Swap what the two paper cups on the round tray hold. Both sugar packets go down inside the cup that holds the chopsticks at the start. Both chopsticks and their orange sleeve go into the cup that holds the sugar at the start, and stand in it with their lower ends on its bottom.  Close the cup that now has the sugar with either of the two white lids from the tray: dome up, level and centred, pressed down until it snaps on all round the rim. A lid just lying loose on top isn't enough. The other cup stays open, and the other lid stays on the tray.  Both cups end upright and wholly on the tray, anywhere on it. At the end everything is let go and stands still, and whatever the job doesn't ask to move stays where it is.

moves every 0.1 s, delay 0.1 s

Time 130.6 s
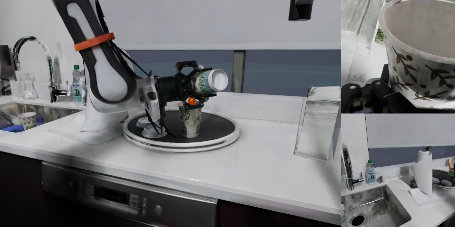C516 R534526417598489514485404525069e421438353

R477495494526503518490
R470494500525503518490
R466494502525503518490
R465496504525504518490
R465497504526504518490
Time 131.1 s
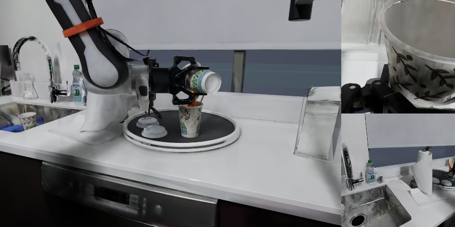C516 R527525419599506510507400493069e414434349

R465498508526504517490
R465499510526505517490
R466501514526505517490
R466502517526505516490
R467503523527504516490
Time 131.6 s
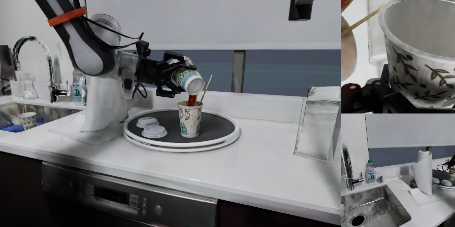C516 R518525425597520509522408467069e409431347

R469504527527504515490
R470506532527504515490
R471508535527505515490
R473512539527505515490
R476516543527504515490
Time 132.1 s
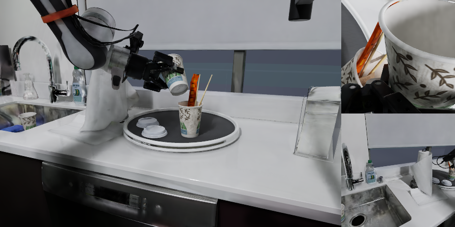C516 R507527437593533514534429439069e407431348

R484515533521503512490
R487519534520503511490
R488522537521503512490
R489520533519503511490
R490522538520502511490
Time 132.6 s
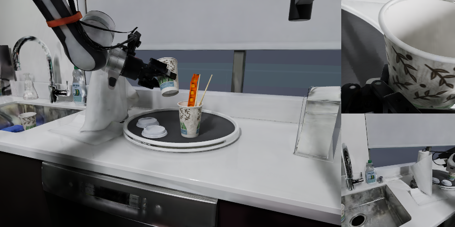C516 R502532448591537520539446425069e410433352

R492525541521502510490
R494523540520501509490e516517522
R498527542520500509490e519520524
R501530543520499508490
R504531543520499508490
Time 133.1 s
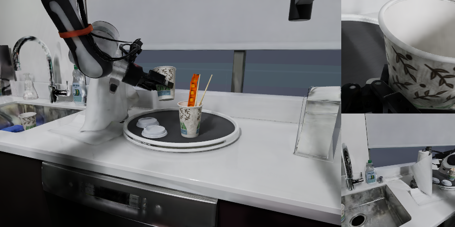C516 R500539460588540527541467415069e416438358

R509535541520499508490
R513538540519499508490
R515537538518498507490
R513529530514498506490
R512526525512498506490
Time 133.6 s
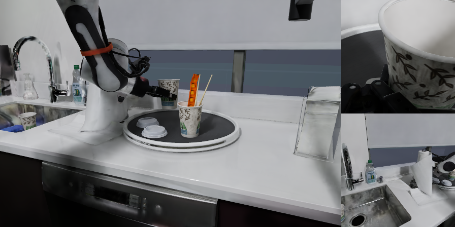C516 R504551472585537536544485411069e424448366

R511522521511499505490
R510519518510499505490
R509517516509499504490
R506512512508499504490
R503511509506499504490
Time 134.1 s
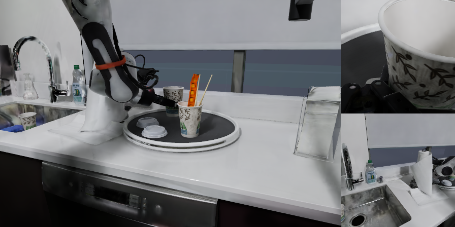C516 R508559478584535541546494411069e430455370

R501509507505500504490
R500509506505500504490
R500508505505500503490
R500509505504500503490
R501509504504500503490
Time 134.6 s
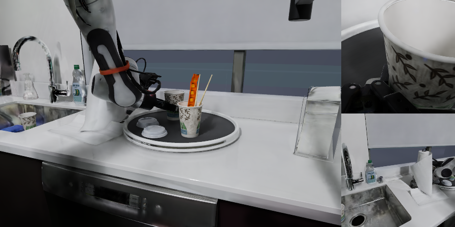C516 R508563479584536542546496411069e431458371

R501506504504500503490
R501503504504500502490
R500500504504501502490
R500498504504501502490
R500498503504501502490
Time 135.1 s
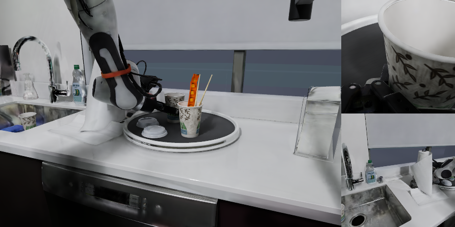C516 R509565479583536542547496412069e432460372

R499498503504501502490
R499499503503501502490
R499499502
R499500502
hold
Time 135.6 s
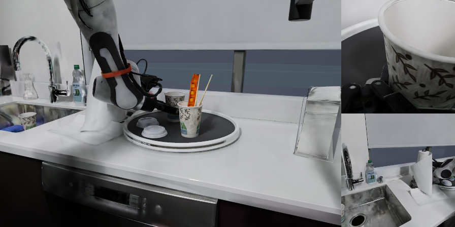C516 R509565480583535543546499411069e432460372

hold
hold
hold
R499500499500500501515
R499500499500500501515
R500500499500500501515
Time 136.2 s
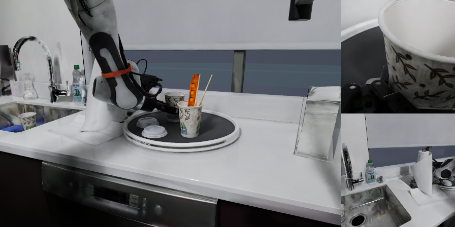C516 R509565480583536543546500411072e432460372

R500499499500500500507
R487498492
R474496484
R474496484
R467479479
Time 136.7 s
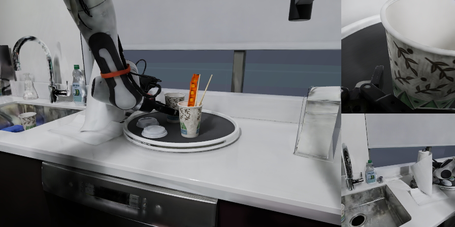C516 R506566480582537543547501411083e431459372

R463462474
R457460469501498500462
R453463464501494502462
R452471460501491505465
R468473452497493504474
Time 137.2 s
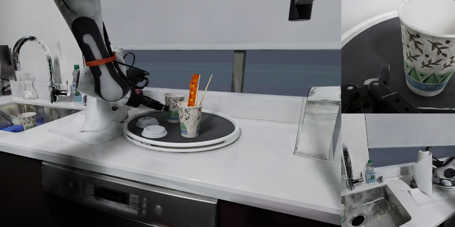C516 R493559476579539547550503413067e425450368

R485472445494497503482
R498470443491500501491
R514462445488506498500
R526456447484512495500
R532451455482517493500
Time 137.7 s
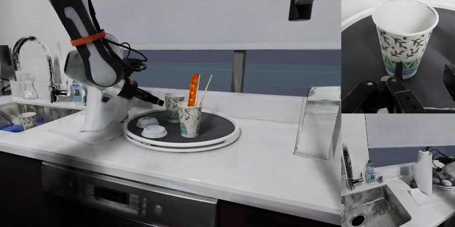C516 R493549460578546542548498412045e417438357

R532450461481519492500
R531452468482519491500
R529455474482518491500
R519470481486513493500
R510484487490507495500
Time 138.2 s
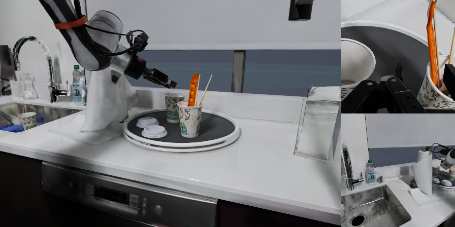C516 R504533452587546517528481406045e412434353

R504494489493504497500
R502499489494503498500
R501499489495502498500
R501499491495502498500
R500499492496501498500
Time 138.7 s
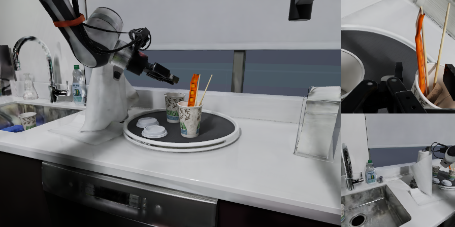C516 R506530450589545512524476406045e411434354

R499500494
R498501496
R498501496
R498500497
R499499498
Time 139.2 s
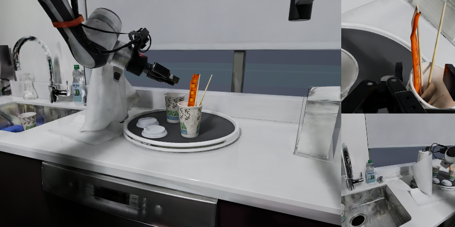C516 R506531449589544509523473407045e411434354

R499498499
R499498499
R499498499
R499498499
hold
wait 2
